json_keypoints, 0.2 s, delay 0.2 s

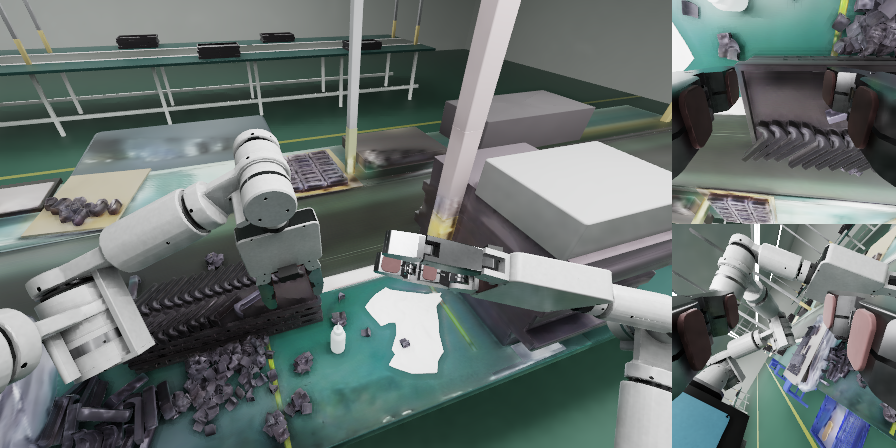R 419 -75 451, 18 98 10, 51 -1 -86, 101. L 583 106 157, 23 -3 -97, -29 95 -10, 101. Base. Camera 58 1 789, 79 0 -61, 1 -100 1
{"right": {"points": [398.0, -192.4, 439.6, 388.5, -74.4, 503.2, 449.8, -75.3, 398.9]}, "left": {"points": [555.6, 109.9, 273.7, 565.9, 163.8, 150.9, 600.7, 48.3, 163.0]}, "base": [0.0, 0.0, 0.000]}

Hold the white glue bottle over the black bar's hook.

{"right": {"points": [398.1, -192.2, 439.5, 388.5, -74.2, 503.0, 449.9, -75.1, 398.7]}, "left": {"points": [551.3, 83.5, 264.3, 529.9, 116.5, 135.7, 608.3, 26.3, 156.7]}}
